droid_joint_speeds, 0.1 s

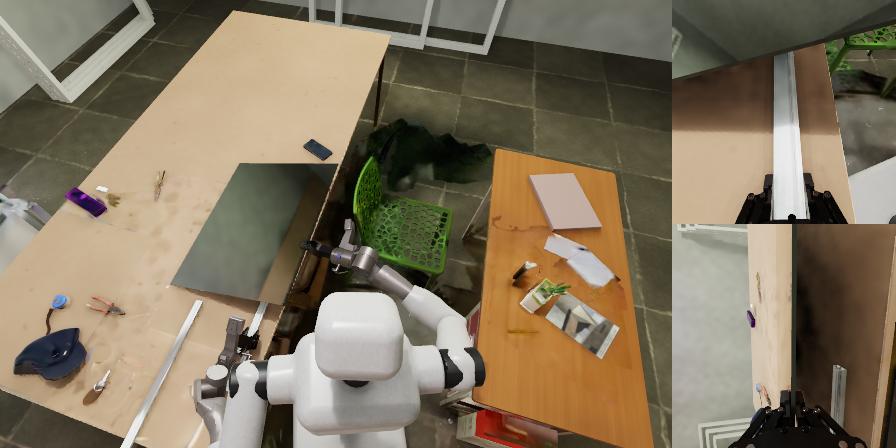R joints 35 18 -53 -87 122 13 -25, 498 134 145, 47 82 -33, -11 -31 -94, 5. L joints 63 12 -30 -129 -10 16 -34, 231 329 22, 72 -25 -65, -32 -95 0, 30. Camera -151 45 1288, 54 -3 -84, -6 -100 -1

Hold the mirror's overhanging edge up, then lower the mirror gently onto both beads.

[0.00, 0.00, 0.00, 0.00, 0.00, 0.00, 0.00, 1.00, -0.19, 0.07, 0.13, 0.00, 0.06, 0.18, 0.09, 1.00]
